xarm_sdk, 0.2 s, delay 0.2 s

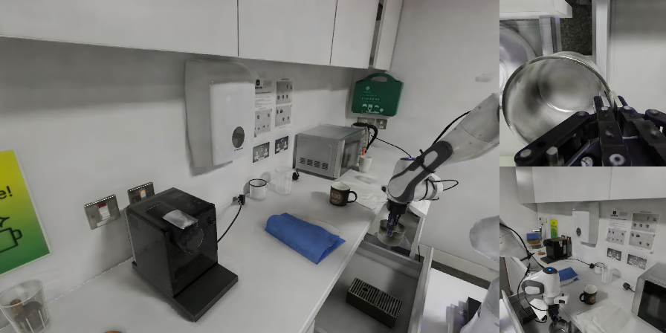R 329 -285 -43, 2 0 -100, -1 100 0, 5. Camera 230 783 594, 60 -72 -35, -76 -64 0
arm.set_servo_cartesian([329.1, -284.8, -42.9, 179.9, 1.0, -179.7])
arm.set_gripper_position(53)

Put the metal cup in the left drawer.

arm.set_servo_cartesian([315.3, -212.9, -39.5, 182.7, 0.1, -179.2])
arm.set_gripper_position(2)
